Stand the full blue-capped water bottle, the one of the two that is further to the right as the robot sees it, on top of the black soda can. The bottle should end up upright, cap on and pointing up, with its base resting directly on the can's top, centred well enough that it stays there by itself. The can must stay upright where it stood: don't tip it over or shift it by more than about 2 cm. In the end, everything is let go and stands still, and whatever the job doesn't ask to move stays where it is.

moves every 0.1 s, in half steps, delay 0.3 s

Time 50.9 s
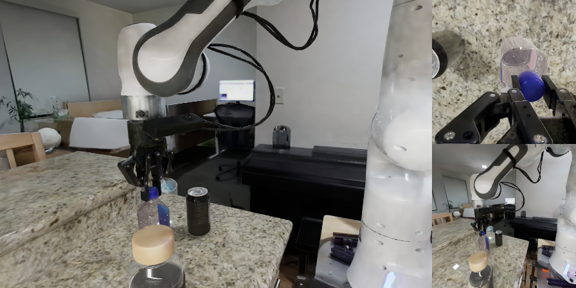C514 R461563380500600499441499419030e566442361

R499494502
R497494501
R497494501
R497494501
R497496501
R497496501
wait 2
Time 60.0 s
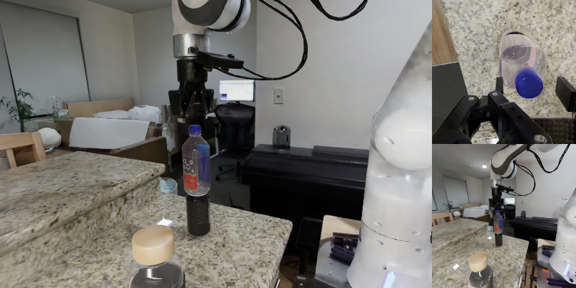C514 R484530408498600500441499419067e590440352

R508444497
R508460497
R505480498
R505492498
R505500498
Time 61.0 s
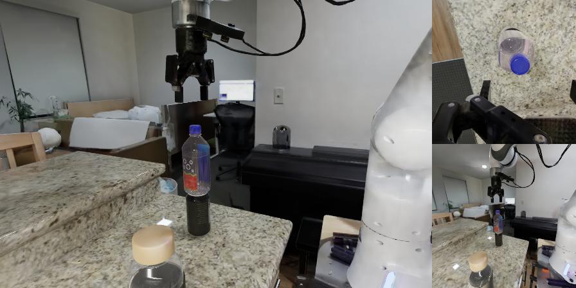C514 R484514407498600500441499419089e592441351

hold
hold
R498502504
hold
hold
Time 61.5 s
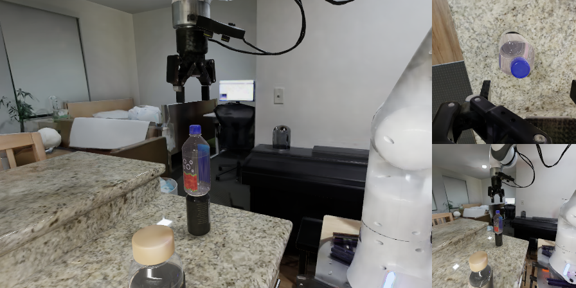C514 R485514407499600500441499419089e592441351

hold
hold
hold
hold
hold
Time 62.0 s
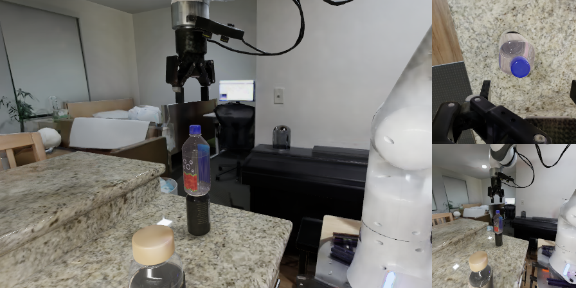C514 R484515407499600499441499419089e591440351

hold
hold
hold
hold
hold
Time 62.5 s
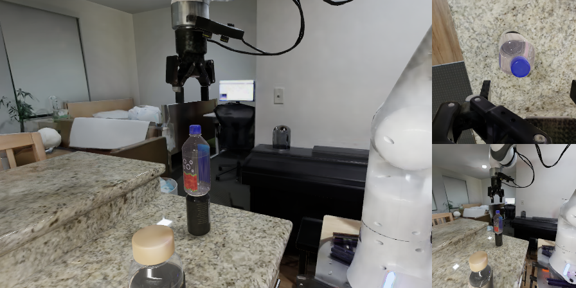C514 R484515407500600499441499419089e591440351

hold
hold
hold
hold
hold
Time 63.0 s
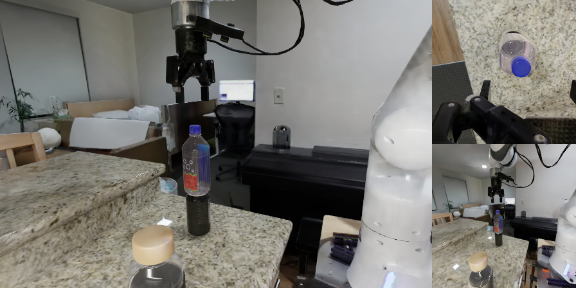C514 R484515407500600500441500419089e591440351

done
